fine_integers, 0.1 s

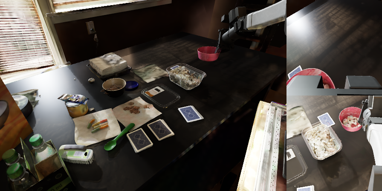R 434 378 124, 58 53 -62, 54 -82 -19, 7. Camera -493 193 480, 65 49 -59, 58 -81 -4
43437,37805,12443,-24264,-6126,-10730,745

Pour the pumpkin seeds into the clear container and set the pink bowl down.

43713,37844,14199,-23955,-5908,-11062,0
